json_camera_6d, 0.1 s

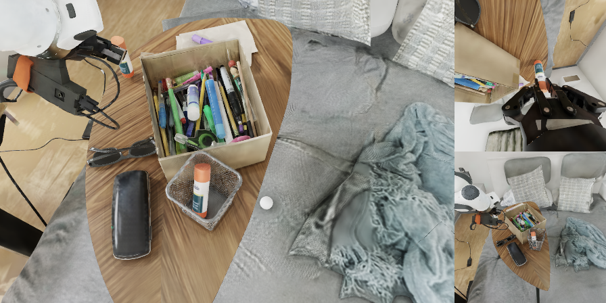R -222 -199 718, 25 -9 96, -87 -46 19, 24. Camera 648, 0 -45 -89
{"arm": {"position": [-0.222, -0.199, 0.718], "rotation": [-0.425, 0.884, 0.193, -0.869, -0.459, 0.186], "gripper": 0.024}}

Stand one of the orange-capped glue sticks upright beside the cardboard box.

{"arm": {"position": [-0.211, -0.199, 0.728], "rotation": [-0.417, 0.885, 0.205, -0.867, -0.455, 0.201], "gripper": 0.000}}
